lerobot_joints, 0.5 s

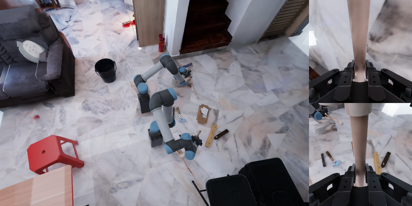R joints -264 -100 115 -68 -49 -143, 323 -490 575, 60 52 -61, 69 -72 7, 16. L joints -173 -29 90 -190 -78 98, 761 526 200, 58 27 -77, -81 4 -59, 18. Camera -175 -786 1945, 15 48 -86, 96 -29 0
{"right_j1.pos": -264.2, "right_j2.pos": -100.5, "right_j3.pos": 115.4, "right_j4.pos": -68.5, "right_j5.pos": -49.0, "right_j6.pos": -143.4, "right_grip.pos": 19, "left_j1.pos": -173.2, "left_j2.pos": -28.9, "left_j3.pos": 90.2, "left_j4.pos": -189.6, "left_j5.pos": -78.2, "left_j6.pos": 98.1, "left_grip.pos": 21}

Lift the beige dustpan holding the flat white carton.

{"right_j1.pos": -262.8, "right_j2.pos": -97.3, "right_j3.pos": 110.2, "right_j4.pos": -65.1, "right_j5.pos": -48.9, "right_j6.pos": -142.6, "right_grip.pos": 0, "left_j1.pos": -174.0, "left_j2.pos": -24.8, "left_j3.pos": 89.0, "left_j4.pos": -193.8, "left_j5.pos": -75.8, "left_j6.pos": 99.4, "left_grip.pos": 0}
